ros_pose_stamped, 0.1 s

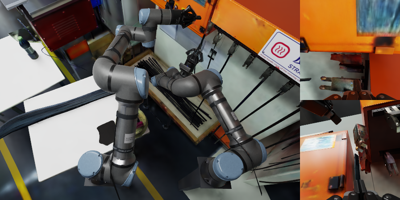R 720 -264 332, 44 -35 83, -62 -79 0, 6. L 734 -211 526, 18 -97 -14, 2 -14 99, 0. Camera -137 39 1172, 48 1 -88, 2 -100 0
right_pose: {position: {x: 0.7198, y: -0.2638, z: 0.3323}, orientation: {x: 0.278, y: -0.096, z: 0.903, w: 0.313}}
right_gripper: {position: 0.0059}
left_pose: {position: {x: 0.7343, y: -0.2113, z: 0.5258}, orientation: {x: 0.752, y: 0.068, z: 0.062, w: 0.652}}
left_gripper: {position: 0.0000}

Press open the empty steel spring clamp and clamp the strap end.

right_gripper: {position: 0.0000}
left_pose: {position: {x: 0.7323, y: -0.2165, z: 0.5223}, orientation: {x: 0.750, y: 0.068, z: 0.058, w: 0.655}}
